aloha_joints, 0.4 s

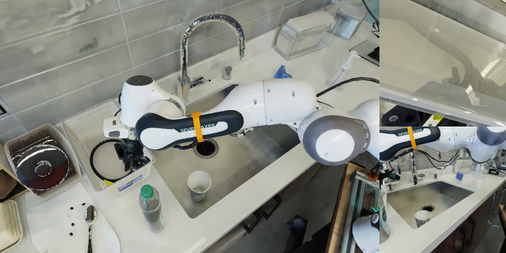R joints -3 68 35 -47 -16 117 -73, 793 248 188, 5 32 -95, -100 3 -5, 21. Camera 412 491 931, 32 -54 -78, -86 -51 0
[-0.051, 1.180, 0.605, -0.821, -0.284, 2.040, -1.273, 0.24]

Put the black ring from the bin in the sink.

[-0.060, 1.168, 0.607, -0.847, -0.282, 2.064, -1.271, 0.00]
